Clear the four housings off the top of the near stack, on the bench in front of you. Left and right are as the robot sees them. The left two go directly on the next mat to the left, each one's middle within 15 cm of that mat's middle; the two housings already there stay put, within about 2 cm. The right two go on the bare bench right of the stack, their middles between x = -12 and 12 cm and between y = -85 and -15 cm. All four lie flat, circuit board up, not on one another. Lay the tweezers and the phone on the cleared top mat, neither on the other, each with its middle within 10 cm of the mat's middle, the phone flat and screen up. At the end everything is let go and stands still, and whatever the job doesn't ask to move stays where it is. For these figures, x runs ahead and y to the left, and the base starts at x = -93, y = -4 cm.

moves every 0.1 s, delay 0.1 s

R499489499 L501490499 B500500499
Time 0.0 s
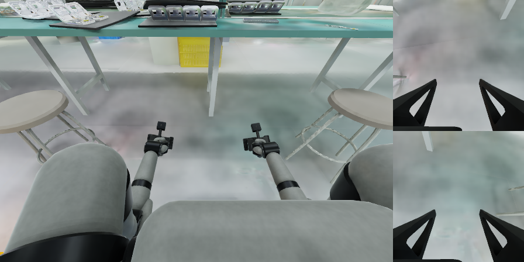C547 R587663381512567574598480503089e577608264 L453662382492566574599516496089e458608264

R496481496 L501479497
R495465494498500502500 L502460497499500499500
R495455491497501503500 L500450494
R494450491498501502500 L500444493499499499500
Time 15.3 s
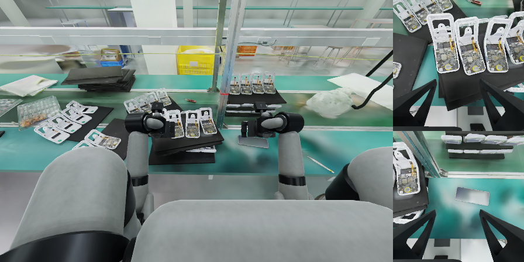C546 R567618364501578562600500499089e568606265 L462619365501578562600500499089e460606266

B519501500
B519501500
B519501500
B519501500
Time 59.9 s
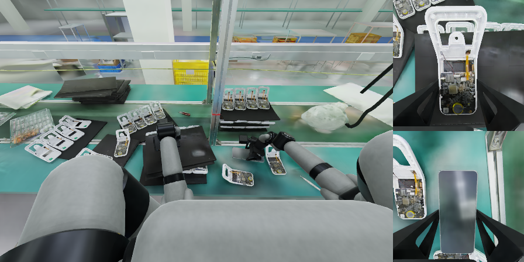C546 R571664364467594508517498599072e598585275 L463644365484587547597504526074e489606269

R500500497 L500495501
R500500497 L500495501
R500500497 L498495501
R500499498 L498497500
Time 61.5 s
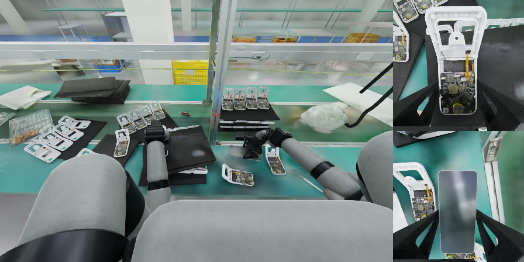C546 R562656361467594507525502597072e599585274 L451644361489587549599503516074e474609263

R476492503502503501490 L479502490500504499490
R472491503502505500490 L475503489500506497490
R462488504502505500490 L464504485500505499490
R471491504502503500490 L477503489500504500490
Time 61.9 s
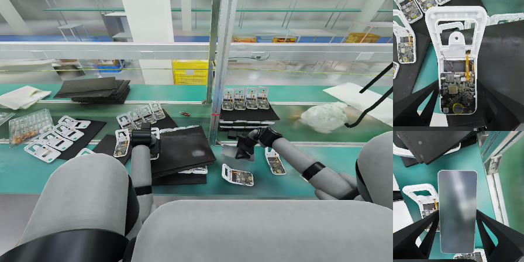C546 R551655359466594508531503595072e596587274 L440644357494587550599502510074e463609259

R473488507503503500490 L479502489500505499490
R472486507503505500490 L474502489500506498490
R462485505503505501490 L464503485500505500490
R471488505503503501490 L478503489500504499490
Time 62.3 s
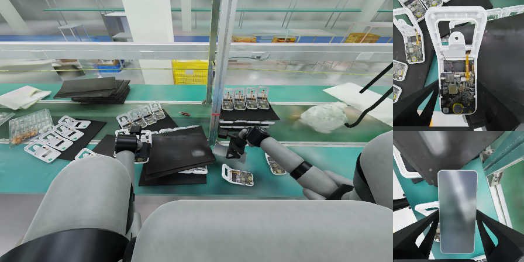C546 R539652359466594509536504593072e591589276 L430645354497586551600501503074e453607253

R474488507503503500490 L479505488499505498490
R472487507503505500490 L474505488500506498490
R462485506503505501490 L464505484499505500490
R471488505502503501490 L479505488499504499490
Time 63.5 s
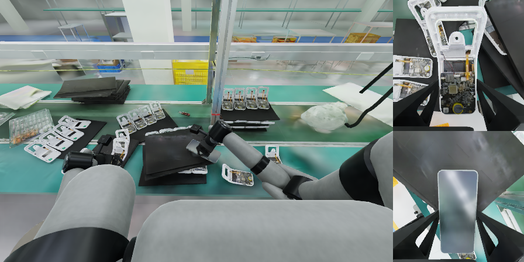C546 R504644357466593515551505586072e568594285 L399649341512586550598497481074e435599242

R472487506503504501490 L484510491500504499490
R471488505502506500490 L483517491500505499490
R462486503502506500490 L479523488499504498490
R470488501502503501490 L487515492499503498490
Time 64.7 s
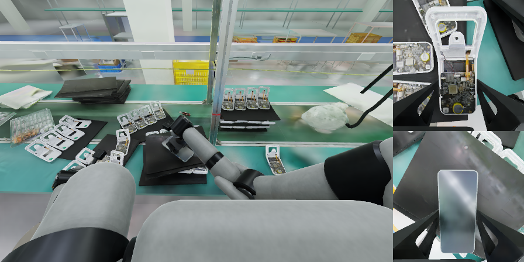C546 R474647361468593519563506577072e536592287 L391668336519586548596495472074e432596245

R492512509 L498508501
R497512507 L498505501
R498510503 L498503500
R498503505 L498501500501500500516
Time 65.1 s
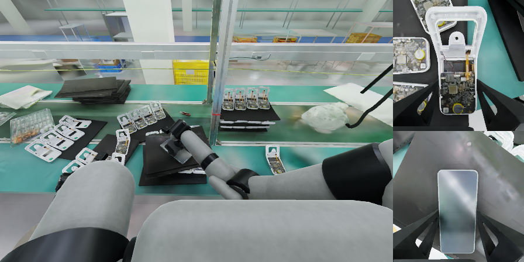C546 R472652362467593519563506577072e533591287 L391671337519586548596495472074e432597246

R497498506 L498500500501500500516
R498496506503500500518 L498500499500499500513
R498496505502500500518 L499500498
R499496505502500499514 L499501498
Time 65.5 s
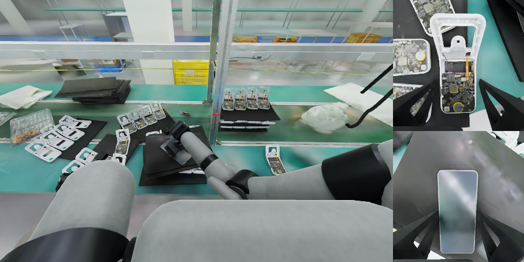C546 R472653362467592520563506577081e532591287 L390671337519585549596495472088e432597246

R499496505 L499501498
R500497504
R500497503
R500498502
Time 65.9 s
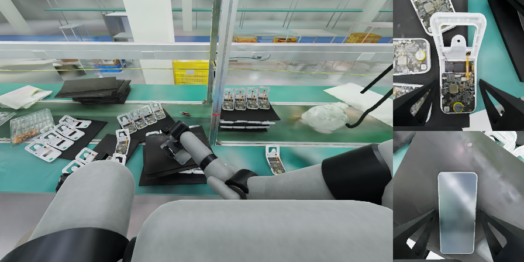C546 R472653363467592520563505577089e532591287 L390671337519585549596495472088e432597246

R500498502 L500493500
L500486500
R500493501 L500478501
R500486500 L500474500
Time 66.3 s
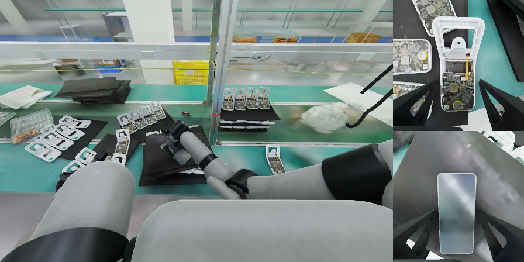C546 R472652363467592521564505577089e532591287 L390667337517585550596496473088e432597245

R501479500 L501475499
R499476498 L502478499
R502485497 L503487499
R502492496 L503494500
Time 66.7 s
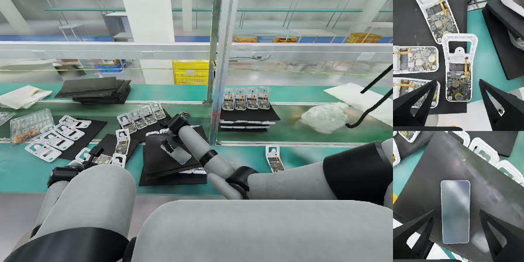C546 R471643365468592524564503577089e532590289 L389660337517585550596497473088e431596242

R501495495 L503498499
R500495495 L503498499
R499494495 L503497500
R500495495 L503497500
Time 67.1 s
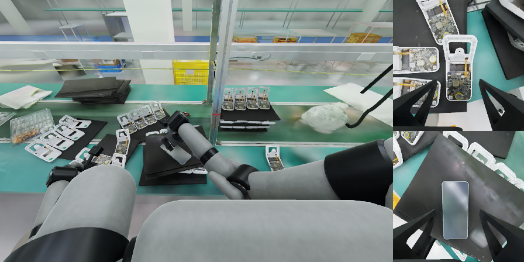C546 R472640365468592523564503577089e533589289 L390660337517585549596496473088e431596242

R500499495 L502497500
R500501495 L501498500
R500502495
R500502494
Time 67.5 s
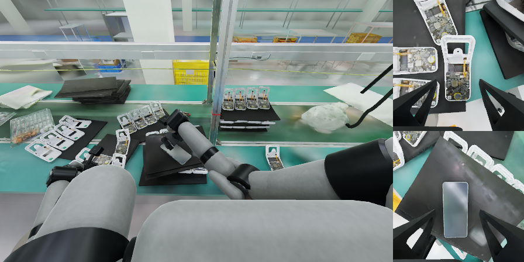C546 R472639365468592524564503577089e533589290 L390659337518585549596495472088e431596242

R500502495
R500502495
R500501496
R500500498
hold
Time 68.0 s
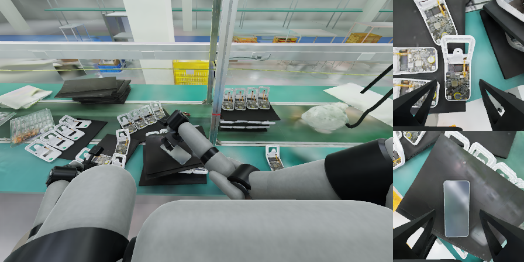C546 R472640364468592522564504577089e534589289 L390659337518585549596495472088e431596242

hold
hold
R511500497500501500460 L497495495
R522502495500501500460 L494491491
R533506493500501499460 L490487486500499502500
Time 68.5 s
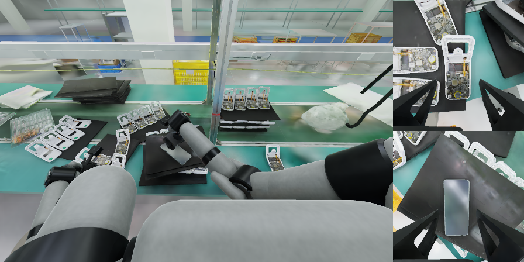C546 R474639364467592522564504577065e536590289 L389658336518585549596495472088e431595241

R538508491499501498477 L490486483
R538507491499502498493 L490486481
R524506494 L494493487500500501500
R523504494 L495492489
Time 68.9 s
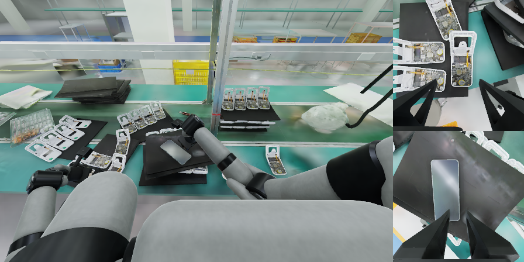C546 R488642361469592523566503575031e547595286 L384652330516585550596497474088e430594236

R529504492 L493488486500499501500
R539506492499502498500 L488485483
R527508492498502498500 L494492489
R525505494 L498496493500500501500
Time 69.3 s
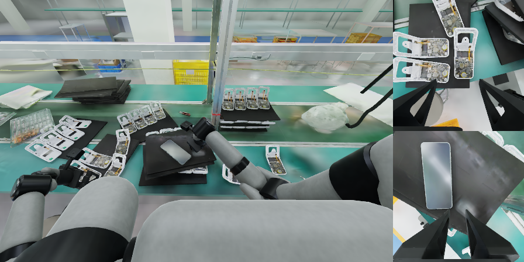C546 R500643358471593522566503575031e558597283 L381647324514585550597499475088e430594231

R530504493 L499495495
R540506493500502499500 L496493494
R528507493 L498497495
R524506493499501499500 L500499498
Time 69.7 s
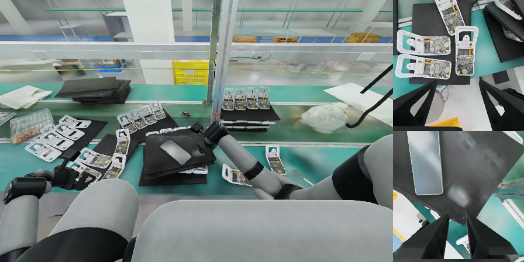C546 R510644356471593523567503574031e566599280 L380646322513585551597500475088e430593230

R529503493
R539505494500502499500
R527506494
R523505493
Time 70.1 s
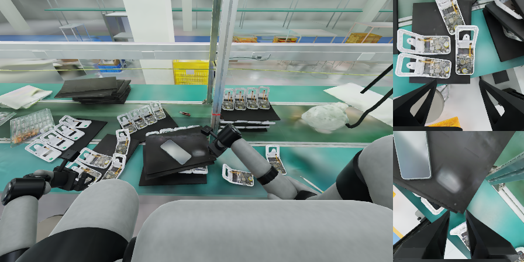C546 R522646353473594522569503572031e574599275 L380646322513585551597499475088e430593230

R528503493500500500500
R539505493
R525505494
R523505493500501499500
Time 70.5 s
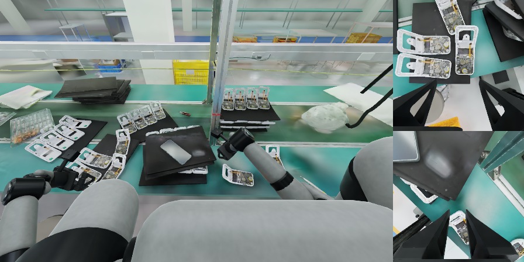C546 R535648350474594522570502572031e583599269 L380646322514585551597499475088e430593230

R528504493
R537505492500501499500
R525505493
R522504493
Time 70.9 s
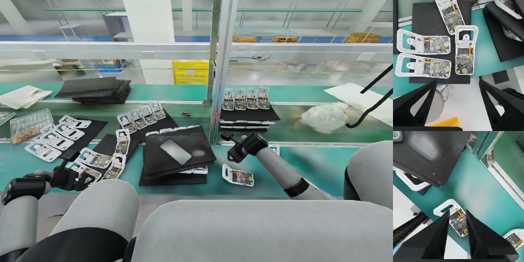C546 R545649348475594522571502570031e589598264 L380646322513585551597499475088e430593230

R528503494500500500500
R539506492
R523505492
R521504492500501500500
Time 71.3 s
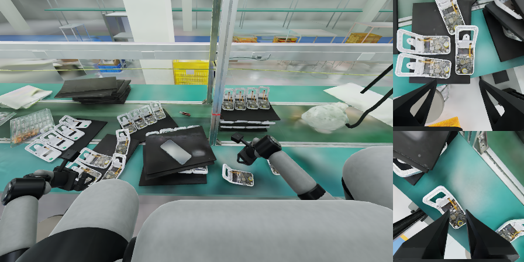C546 R558650346476595522572502569031e594597258 L380646322514585551597499475088e430593230

R527503493
R538505492500501498500
R523505492
R520504492
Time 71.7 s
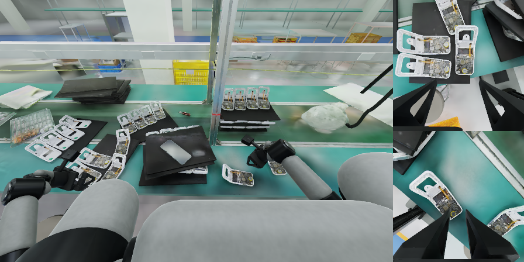C546 R569652343478595522573501568031e598596252 L380646322514585551597499475088e430593229

R527503493500500500500
R538506491
R521505492
R522506491499501500500
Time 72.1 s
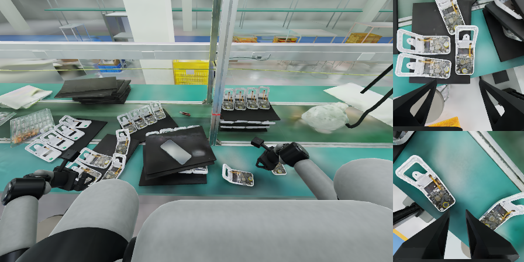C546 R580653341479595523574500567031e601595247 L380646322514585551597499475088e430593229

R528505492
R539506491499501498500
R522506491
R521505492
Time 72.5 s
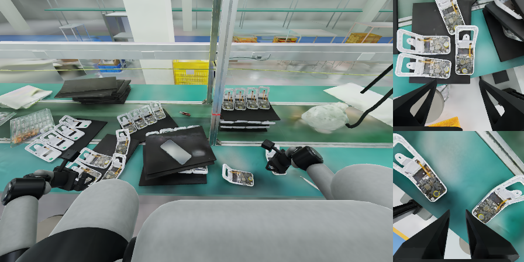C546 R591655338479595522575501567031e602594243 L380646322514585551597499475088e431593229

R529504492500501500500
R540506491
R521506492
R522505492499500499500e505494495
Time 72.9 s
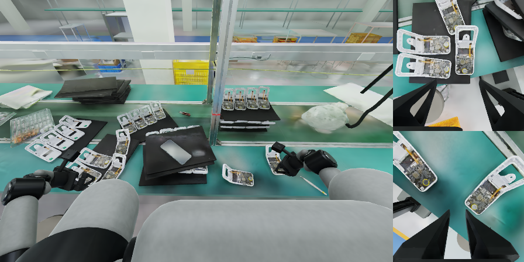C546 R602656336480595522576501565031e603593240 L380646322513585551597499475088e431593229

R528503492e506493494
R541505491500502498500
R524505493
R521505492
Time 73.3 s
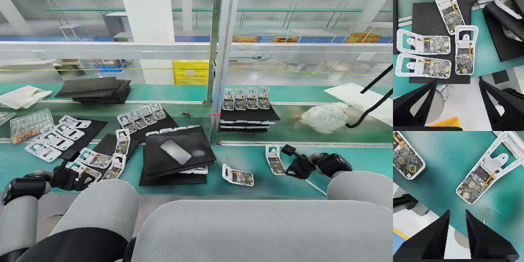C546 R614658333481596522577500564031e605591238 L380646322514585551597499475088e431593229

R528503493500499499500
R540504490499501498500
R523503493
R523503493500501499500
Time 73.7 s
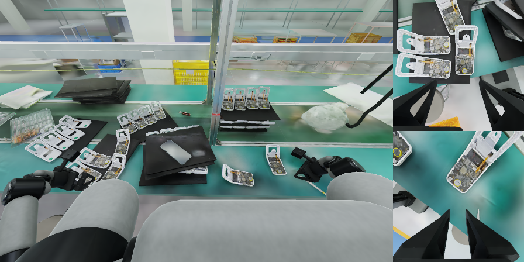C546 R626659330482596521577500563031e606590238 L380646322514585551597499475088e431593229

R528503493
R538504490499502499500
R524502494
R524501497
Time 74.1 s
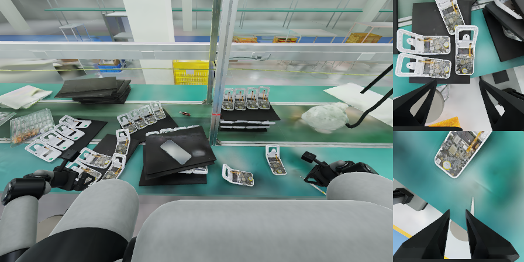C546 R635662327483596520578501562031e607589239 L380646322514585551597499475088e431593229

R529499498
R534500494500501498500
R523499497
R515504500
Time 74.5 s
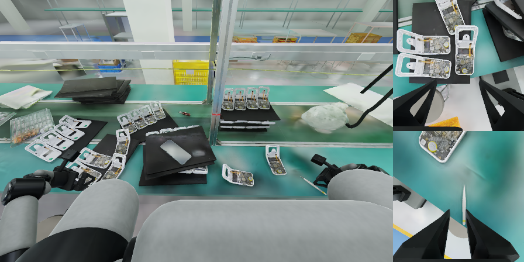C546 R647663325484597520579501561031e609587242 L380646322513585551597499475088e431593229

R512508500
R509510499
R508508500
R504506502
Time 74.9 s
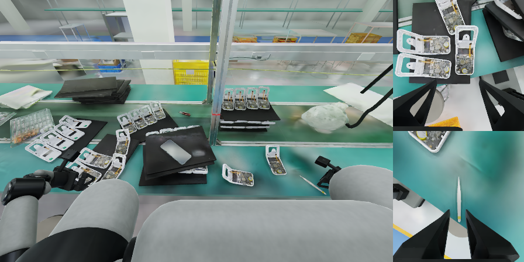C546 R651666324483597520579501562031e609586244 L380646322513585551597499475088e431593229

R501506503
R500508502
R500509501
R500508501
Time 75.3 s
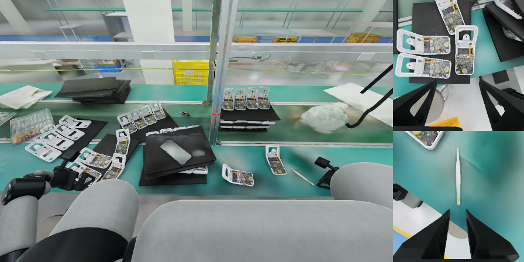C546 R652669324483597520579501561031e609586246 L380646322513585551597499475088e431593229

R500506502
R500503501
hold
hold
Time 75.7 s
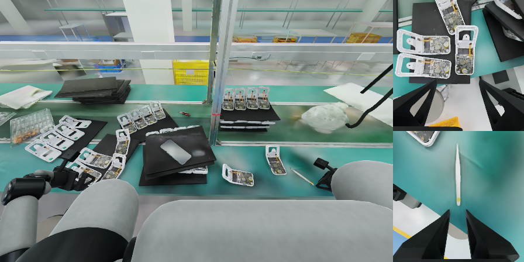C546 R652670324483597520579501561031e609586247 L380646322513585551597499475088e431593229

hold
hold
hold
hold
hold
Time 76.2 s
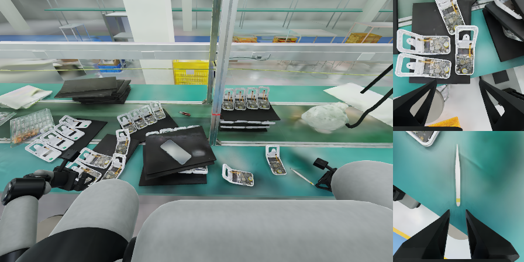C546 R652670325484597521579500562031e609587247 L380646322514585551597499475088e431593229

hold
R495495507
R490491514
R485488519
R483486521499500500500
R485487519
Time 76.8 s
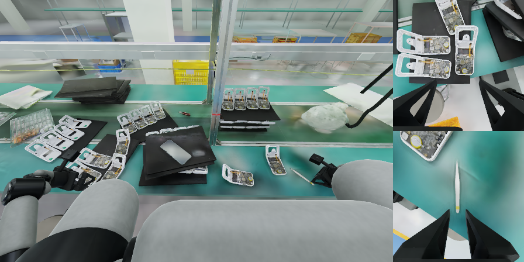C546 R647667332485597521578499562031e609587249 L380646322514585551597499475088e431593229

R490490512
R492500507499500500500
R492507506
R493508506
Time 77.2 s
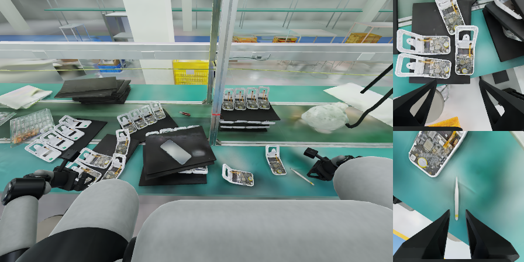C546 R642666336484597521577499564031e608586251 L380646322514585551597499475088e431593229

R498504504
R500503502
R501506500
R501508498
